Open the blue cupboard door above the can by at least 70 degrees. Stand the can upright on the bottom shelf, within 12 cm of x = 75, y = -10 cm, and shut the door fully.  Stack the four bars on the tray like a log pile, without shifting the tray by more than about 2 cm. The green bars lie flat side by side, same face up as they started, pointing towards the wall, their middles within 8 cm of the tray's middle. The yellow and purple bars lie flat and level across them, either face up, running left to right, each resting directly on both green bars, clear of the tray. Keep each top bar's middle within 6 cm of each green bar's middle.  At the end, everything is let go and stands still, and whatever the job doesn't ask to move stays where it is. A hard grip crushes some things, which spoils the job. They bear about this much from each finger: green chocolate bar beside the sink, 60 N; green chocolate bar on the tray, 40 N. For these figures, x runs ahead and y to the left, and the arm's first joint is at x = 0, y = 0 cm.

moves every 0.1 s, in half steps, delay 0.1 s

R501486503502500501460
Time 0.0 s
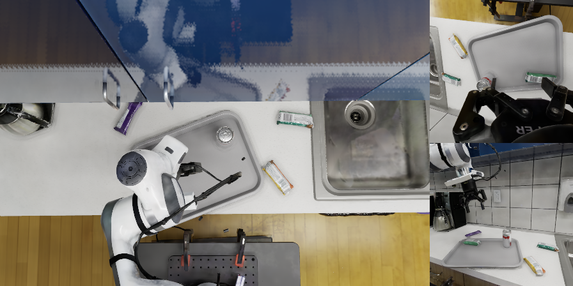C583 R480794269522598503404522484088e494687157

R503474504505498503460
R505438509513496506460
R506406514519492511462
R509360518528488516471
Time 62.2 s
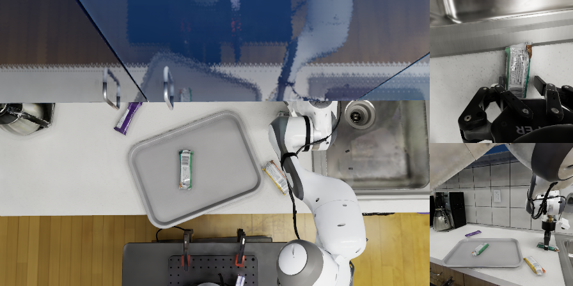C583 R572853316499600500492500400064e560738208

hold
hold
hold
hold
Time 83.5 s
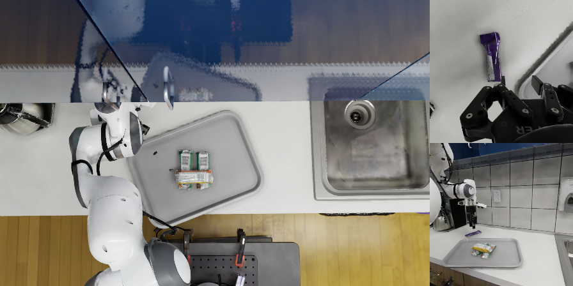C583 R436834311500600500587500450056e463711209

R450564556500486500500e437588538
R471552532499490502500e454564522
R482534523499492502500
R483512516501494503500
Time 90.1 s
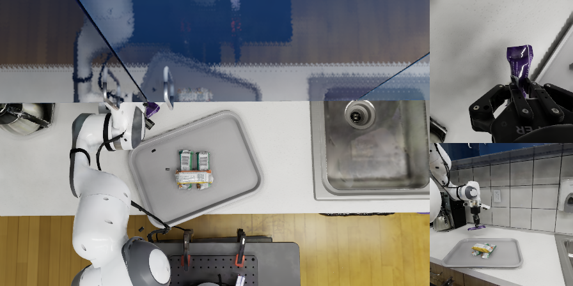C583 R447836314502600500570499429020e455716208

R638478365501600507490e554408413
R632478367501600507490e561414416
R626478370501586507490
R618482377501574507490
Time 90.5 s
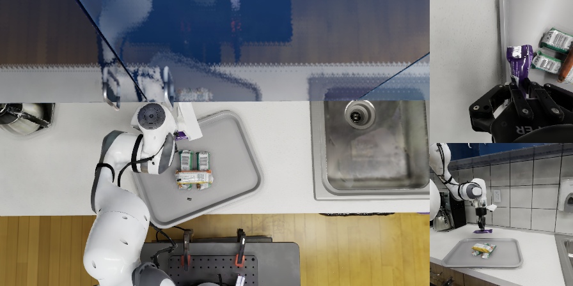C583 R470834298504600500528499404020e460705198

R592496398503550508490
R567508417501530507490
R533528447501516507490
R510542470500508504490
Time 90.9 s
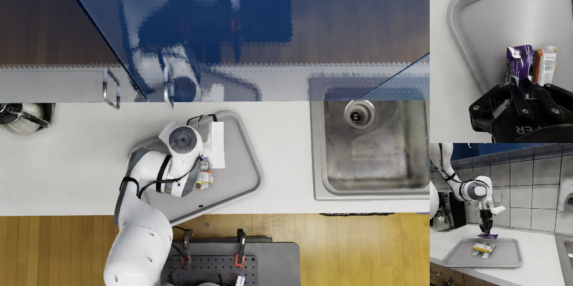C583 R486835284502600500504500400020e467698192

R498546490501506503490
R496546500
R501542507
R506538510
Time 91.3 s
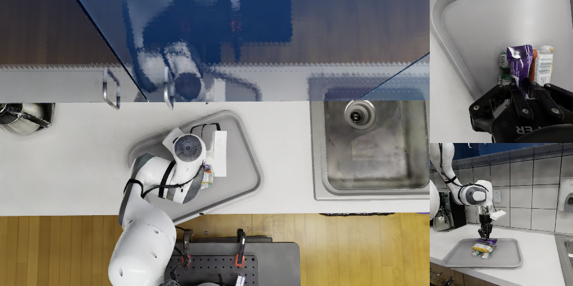C583 R486841280500600499500499400020e468699193

R506528510
R507516512
R504508515
R502504514
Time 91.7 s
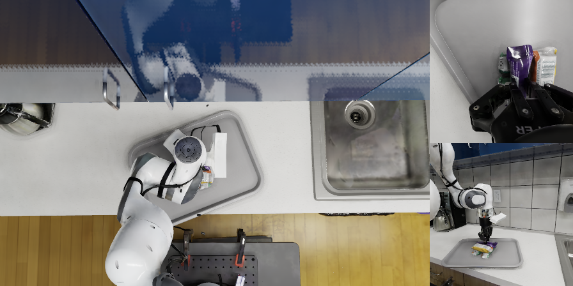C583 R487844279500600499500499400020e466700196

R502504514
R502502514
R502502514
R501500512
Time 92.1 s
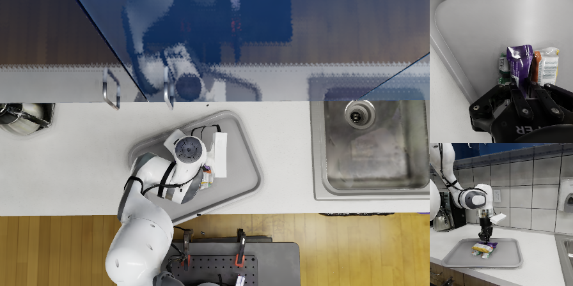C583 R487845280500600499500499400020e466701196

R500500509
hold
hold
hold
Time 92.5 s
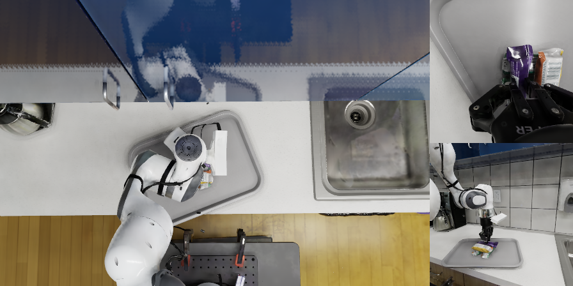C583 R487845282501600500500500400020e466701197

hold
hold
R499500497499500502517
R499500497499500502517
R499500497499500502517
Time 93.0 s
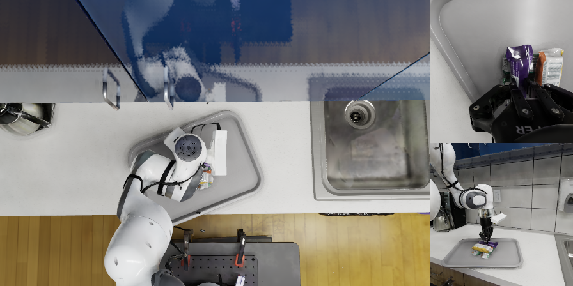C583 R487845282501600500500500400024e466701197

R499500497499500502510
hold
hold
hold
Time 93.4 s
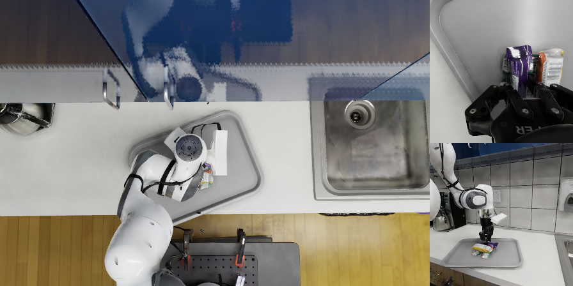C583 R487845281500600500500500400037e466701197

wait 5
R498478499
R496458498
R491418496
R482386491
R466370483
R457380474
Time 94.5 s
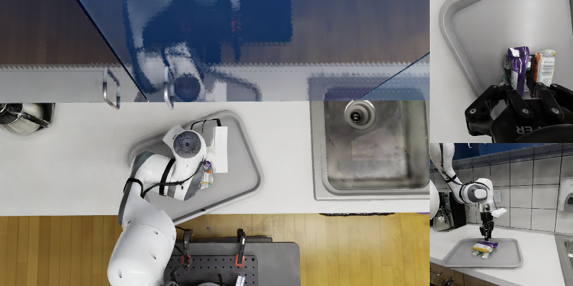C583 R488834283503600500502500400037e470697191

R459416466499504506500
R463448462496504507500e550472444
R469466463496504505500e507488454
R485482472
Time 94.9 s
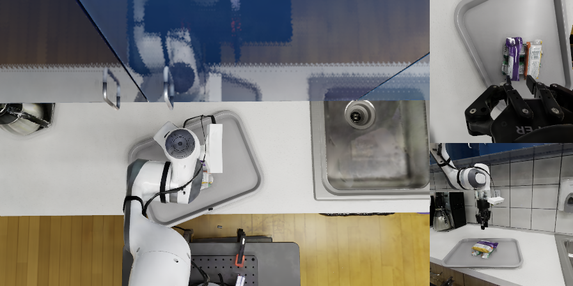C583 R482819282499600501502501400037e480690181

R491490482
R500498487501504494500
R505500489501504494500
R508502488501504494500
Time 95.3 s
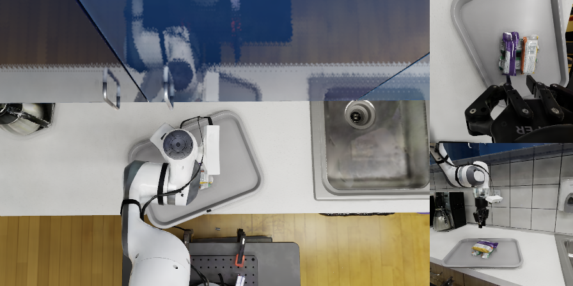C583 R480817280497600500503500400037e480690178

R507502490501504494500
R504502493
hold
hold
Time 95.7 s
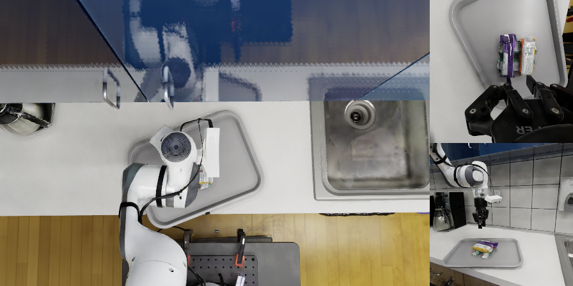C583 R481817279500600500501500400037e479690177

hold
hold
hold
hold
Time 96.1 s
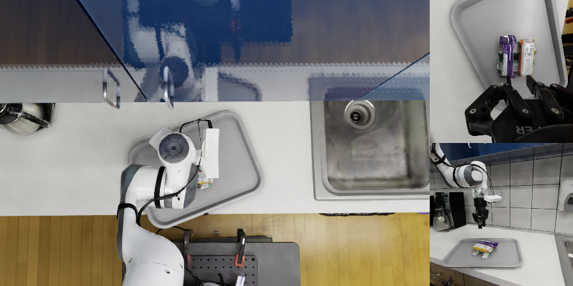C583 R481817278501600500501500400037e478690176

hold
hold
hold
hold
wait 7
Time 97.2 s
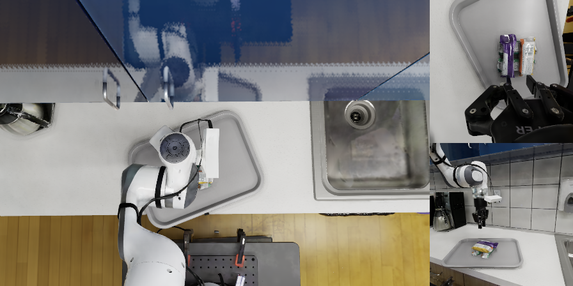C583 R480817279500600500501500400037e478690177

hold
hold
hold
hold
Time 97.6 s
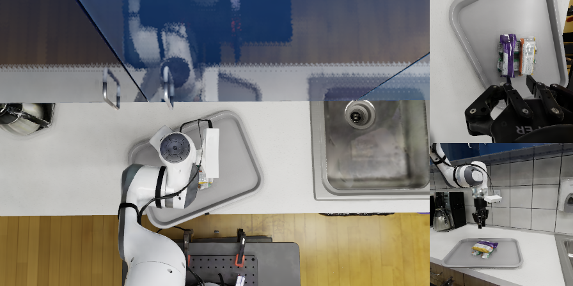C583 R480817279500600500501500400037e478690177

done
